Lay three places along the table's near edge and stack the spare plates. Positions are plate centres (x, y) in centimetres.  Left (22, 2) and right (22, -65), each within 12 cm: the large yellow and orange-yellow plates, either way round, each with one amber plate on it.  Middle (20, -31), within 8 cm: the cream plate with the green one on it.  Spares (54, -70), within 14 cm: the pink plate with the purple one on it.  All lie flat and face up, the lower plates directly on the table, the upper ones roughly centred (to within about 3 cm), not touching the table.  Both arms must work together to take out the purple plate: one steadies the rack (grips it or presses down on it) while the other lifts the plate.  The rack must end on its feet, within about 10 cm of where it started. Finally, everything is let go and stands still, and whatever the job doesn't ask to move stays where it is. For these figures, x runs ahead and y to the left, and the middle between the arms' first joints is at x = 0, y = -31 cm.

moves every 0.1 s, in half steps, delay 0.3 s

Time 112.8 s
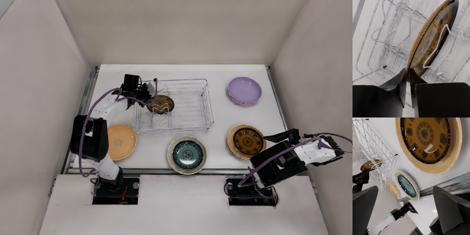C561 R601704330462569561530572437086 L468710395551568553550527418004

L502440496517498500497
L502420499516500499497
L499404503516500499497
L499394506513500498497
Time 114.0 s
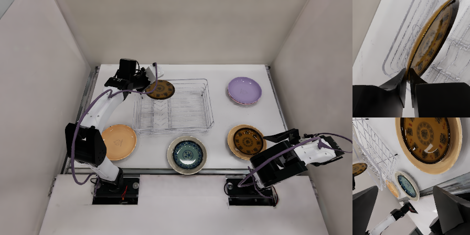C561 R601704330462569561530572437086 L469683399549561563551538423004

L498520482484504501497
L497524485487504502497
L499512491493504500497
L499506496
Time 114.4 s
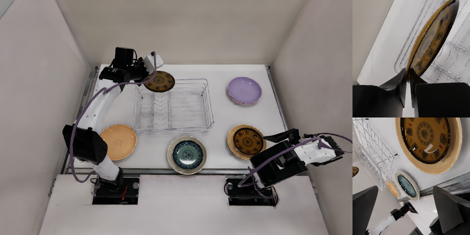C561 R601704330462569561530572437086 L469671400549559564552539424004

hold
hold
hold
L498496501
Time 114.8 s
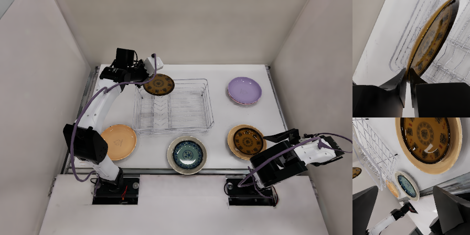C561 R601704330462569561530572437086 L469674398549563560551536422004

L498494501
L500494500
L501496502
L501496502
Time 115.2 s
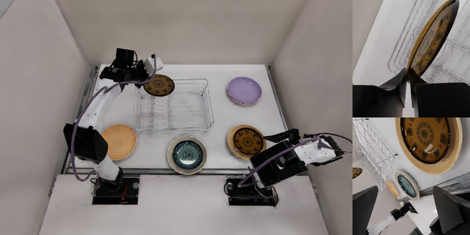C561 R601704330462569561530572437086 L469675398550564559550534420004

L501496502
L500496500
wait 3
L487500485493488490497
L471502469487478480497
L459504450480468470497
L453504438476464465497
L456496435479462461497
L463496435478464460497
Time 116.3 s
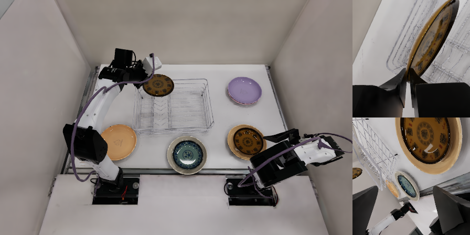C561 R601704330462569561530572437086 L467676397549564559555530422004

L463506435475464459497
L465512437475464459497
L463518435472464459497
L465518434472464459497
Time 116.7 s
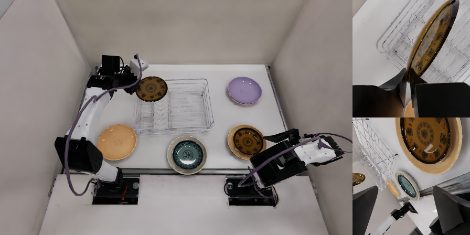C561 R601704330462569561530572437086 L459675389548562562572513432004

L466516436472464459497
L468520432472466459497
L468526432469466458497
L469530429468468456497
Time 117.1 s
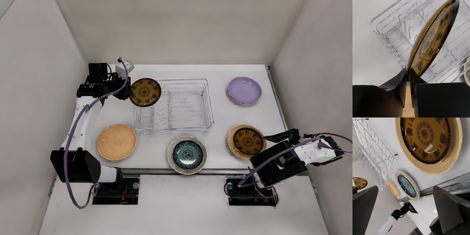C561 R601704330462569561530572437086 L452677382547561564583495444004

L470530431468468456497
L472532430470468455497
L475532428470468455497
L475532428471470454497
